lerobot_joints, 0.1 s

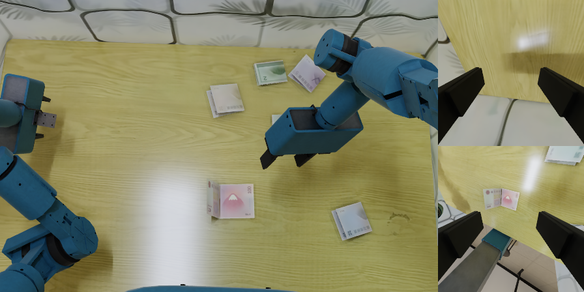R joints -130 -108 -77 102 -138 -48 155, 354 -104 185, -22 37 -90, 19 -89 -41, 68. L joints 51 101 58 110 23 -122 -41, 449 389 101, 30 -2 -95, -94 16 -30, 68. Camera 66 5 1229, 28 1 -96, 4 -100 0
{"right_j1.pos": -130.3, "right_j2.pos": -107.6, "right_j3.pos": -77.0, "right_j4.pos": 102.0, "right_j5.pos": -138.4, "right_j6.pos": -48.0, "right_j7.pos": 155.1, "right_grip.pos": 94, "left_j1.pos": 51.5, "left_j2.pos": 101.3, "left_j3.pos": 57.8, "left_j4.pos": 110.1, "left_j5.pos": 22.6, "left_j6.pos": -121.6, "left_j7.pos": -41.3, "left_grip.pos": 94}

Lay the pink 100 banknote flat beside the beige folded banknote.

{"right_j1.pos": -129.0, "right_j2.pos": -107.6, "right_j3.pos": -77.7, "right_j4.pos": 102.1, "right_j5.pos": -140.1, "right_j6.pos": -48.7, "right_j7.pos": 154.6, "right_grip.pos": 96, "left_j1.pos": 52.7, "left_j2.pos": 99.5, "left_j3.pos": 61.2, "left_j4.pos": 110.5, "left_j5.pos": 18.7, "left_j6.pos": -123.9, "left_j7.pos": -42.7, "left_grip.pos": 93}
